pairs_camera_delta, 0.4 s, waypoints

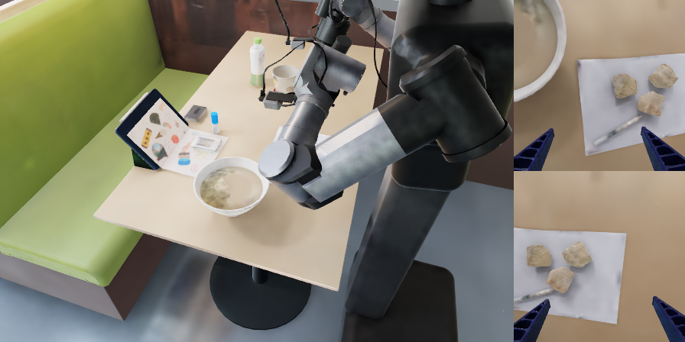R 166 -273 1193, -37 74 56, 19 -53 83, 103. L 94 -84 1000, -27 46 85, 35 -77 53, 90. Camera 818, 0 -72 -69

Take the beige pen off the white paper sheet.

R: position x=+0 y=+0 z=+0 rotation rx=+0.0 ry=+0.1 rz=-0.1 | L: position x=+38 y=+7 z=+36 rotation rx=-5.2 ry=+16.0 rz=+16.1 grip=-60
